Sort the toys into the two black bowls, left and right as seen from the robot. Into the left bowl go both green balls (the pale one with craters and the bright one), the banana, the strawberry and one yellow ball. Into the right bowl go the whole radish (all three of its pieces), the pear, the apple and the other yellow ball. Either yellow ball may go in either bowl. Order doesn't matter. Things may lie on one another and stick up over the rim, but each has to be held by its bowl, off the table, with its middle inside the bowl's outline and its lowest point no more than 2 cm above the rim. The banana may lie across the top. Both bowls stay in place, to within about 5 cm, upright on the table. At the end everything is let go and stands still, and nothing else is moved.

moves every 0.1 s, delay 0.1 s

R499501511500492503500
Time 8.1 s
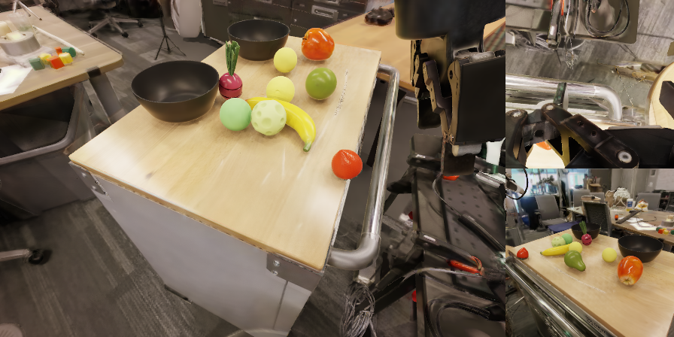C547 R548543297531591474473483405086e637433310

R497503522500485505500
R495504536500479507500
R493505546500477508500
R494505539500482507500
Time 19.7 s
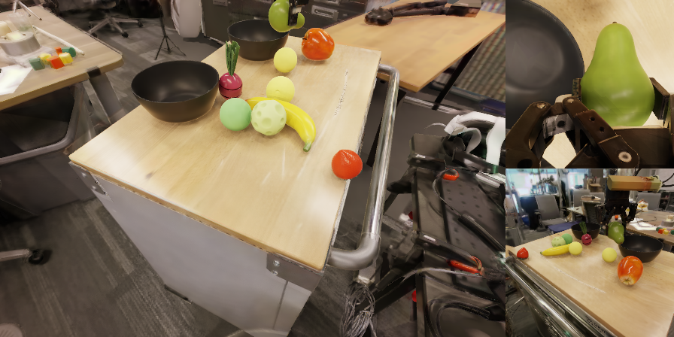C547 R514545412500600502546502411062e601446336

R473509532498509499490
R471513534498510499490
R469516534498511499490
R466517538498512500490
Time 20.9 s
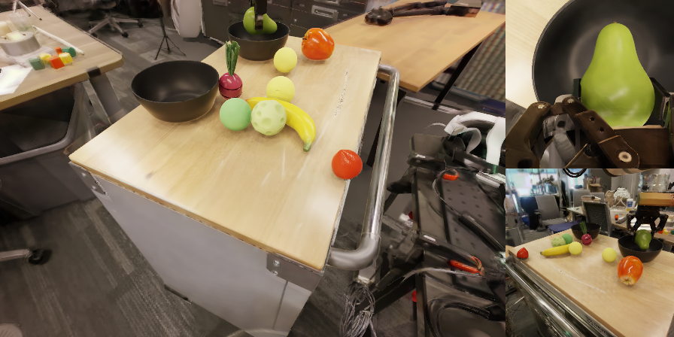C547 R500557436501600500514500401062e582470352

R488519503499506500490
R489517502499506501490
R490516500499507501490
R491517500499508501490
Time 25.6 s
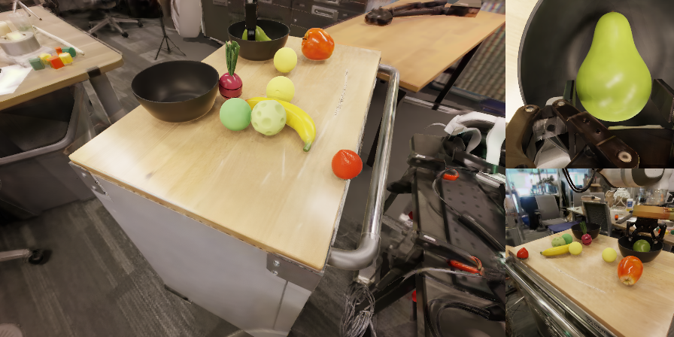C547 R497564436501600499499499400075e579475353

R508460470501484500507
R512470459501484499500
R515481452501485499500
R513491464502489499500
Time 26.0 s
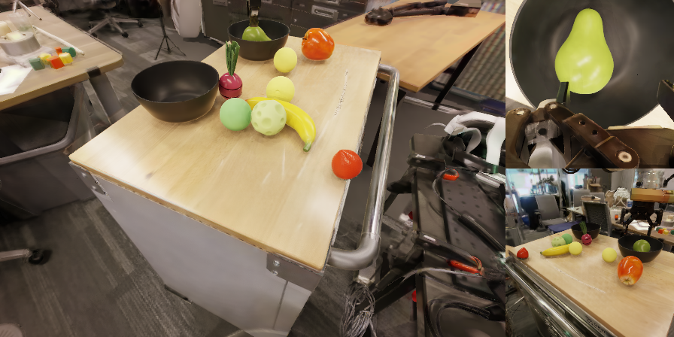C547 R497552429500600498512498401083e583466349

R513497465503489500500
R514501465503489501500
R514503460503487501500
R511502470503490501500
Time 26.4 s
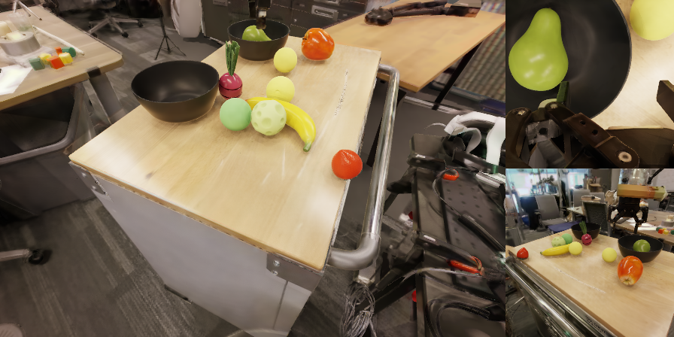C547 R501550415502600497524496403082e588456341

R511501469503490501500
R512502468504489502500
R513504464504487502500
R510503473504490502500
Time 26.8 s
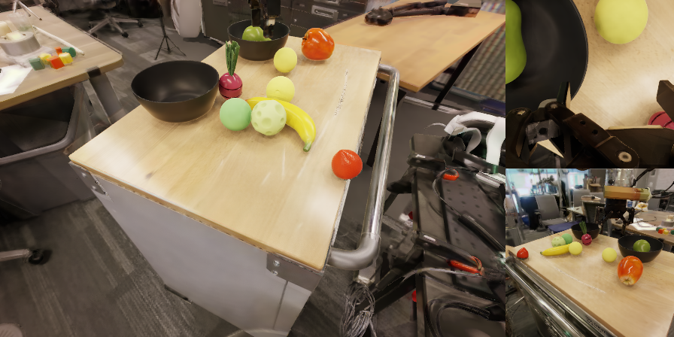C547 R503551405502600497533496406082e592451337

R510503471503490502500
R510503470503489502500
R511505465504488502500
R508503475504491502500
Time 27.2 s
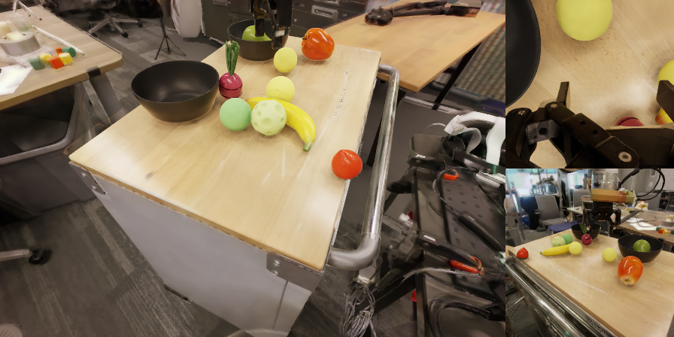C547 R506553393502600496542496409082e598446332

R508503473504490503500
R508502473503489503500
R509503472503488503500
R506501482503491503500
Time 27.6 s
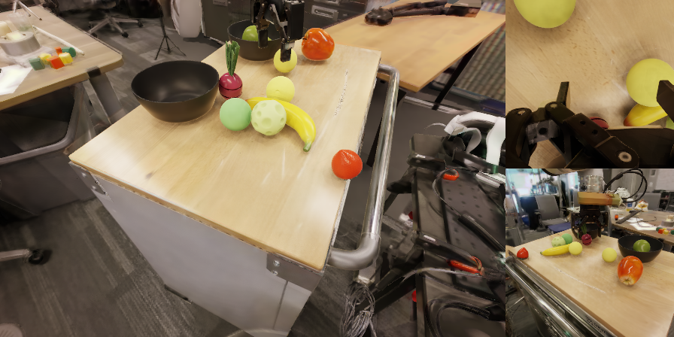C547 R509555382503600497551496414082e602443328

R504501485503491503500
R503500488503490503500
R502500489504490503500
R500500491504491503500
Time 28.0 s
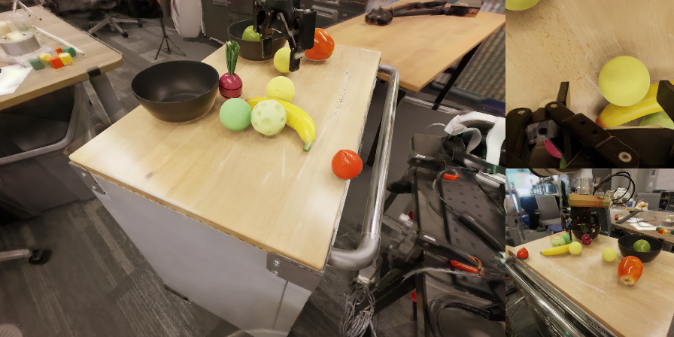C547 R512556374503600497559496419082e606440326

R499499495503493503500
R498499498503493503500
R497499500503493503500
R497499500503493503500
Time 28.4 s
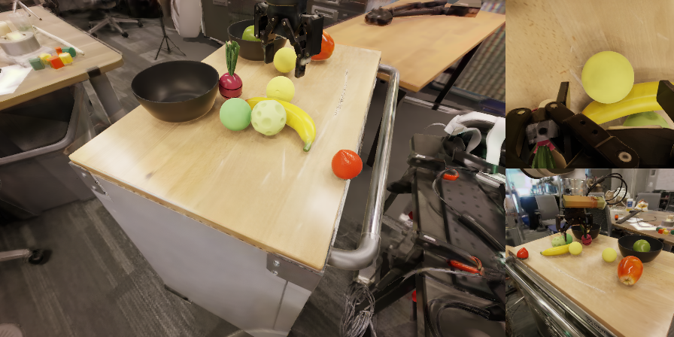C547 R513556369503600497565496424082e608439325

R496499500503493503500
R496499500503492503500
R496498502503493503500
R495498504503496503500
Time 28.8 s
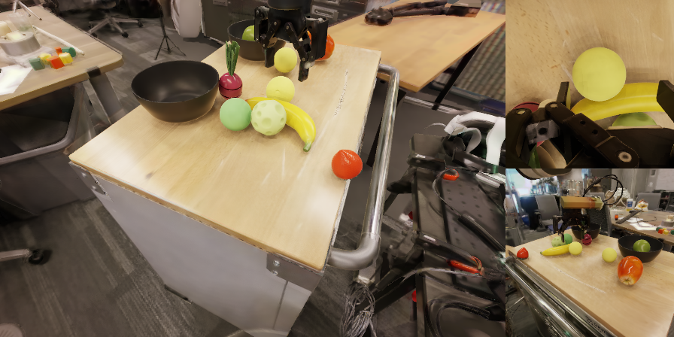C547 R514557366503600497571496429082e610439324

R494497507503498503500
R493497509503499503500
R493497509503499503500
R493497509503499503500
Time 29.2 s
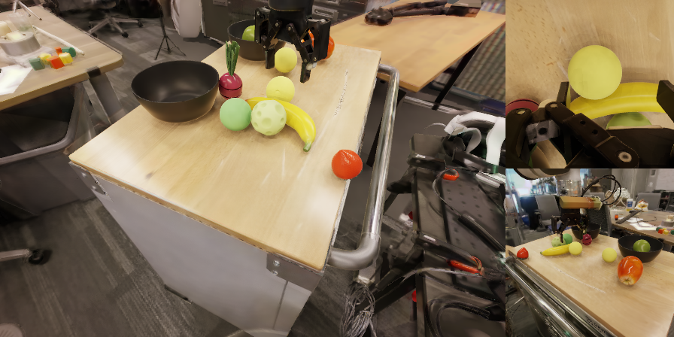C547 R514557366503600498572497430082e610438324

R495498508502499503500
R497499506
R499499504
hold
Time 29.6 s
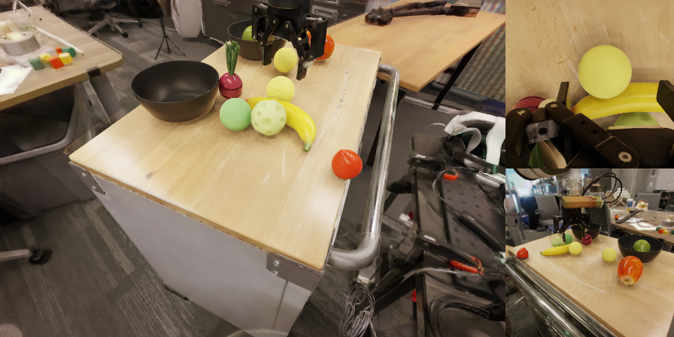C547 R513556368500600500572500431082e610438324

hold
hold
hold
hold
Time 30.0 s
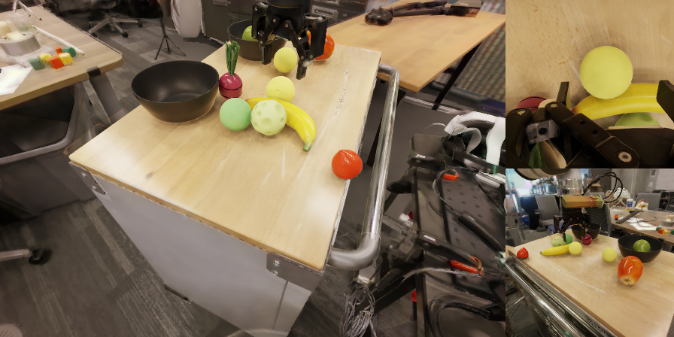C547 R513556368500600500572500431082e610438324

hold
R500507500
R500514500
R500524500
R499532501
R498534501
R497533501
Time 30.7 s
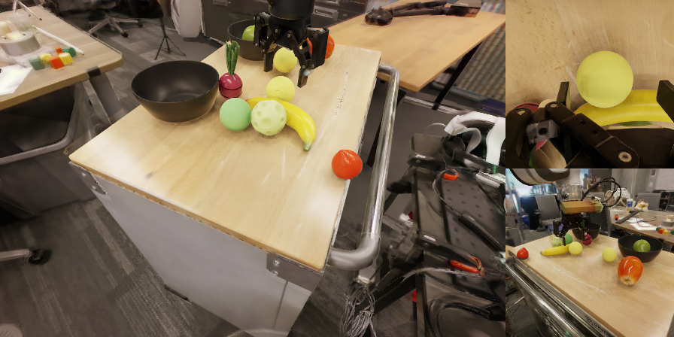C547 R514562368499600501573501431082e609439324

R496524501
R495516501
R494509501499501500460
R494505501499501500460
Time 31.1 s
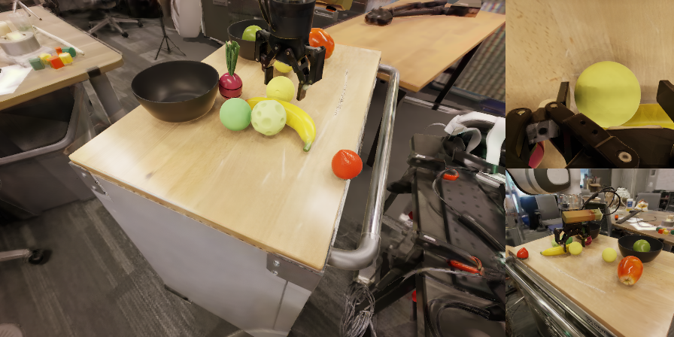C547 R514567368500600501573501431081e606440325

R495504500499501500460
R495504500499501500460
R495504500499501500460
R495504500499501500460
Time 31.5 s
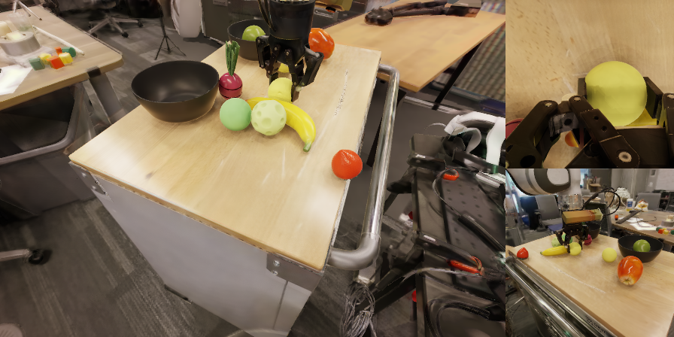C547 R514567368500600501573501431052e606440325

R495504500499501500460
R495504501499501499460
R496503501499500499460
R497503501
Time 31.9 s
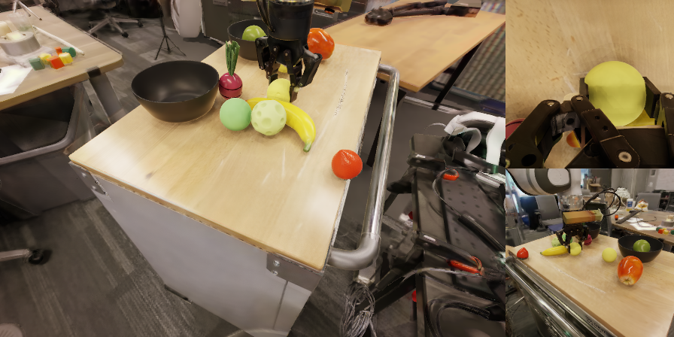C547 R514568368499600501572501431050e605441325

R499502500
R501502500
R502502499
R502494499
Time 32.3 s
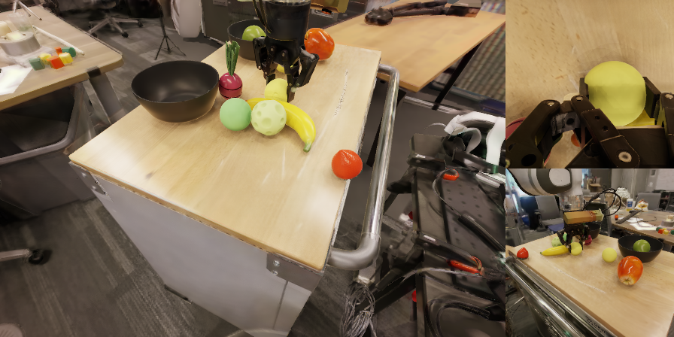C547 R512568368499600501572501430050e604441325

R502485499
R498473498499506499490
R496462497499512499490
R492455496499517499490
R491452494499520499490
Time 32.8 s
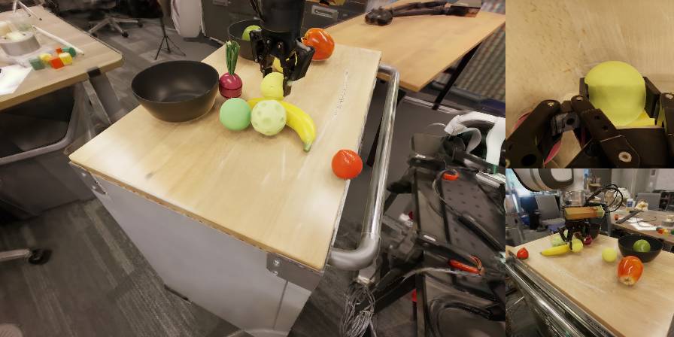C547 R510564369499600500568501427050e605441325

R495463493500515499490
R501475493500510498490
R506485494500505498490
R509490496500503498490
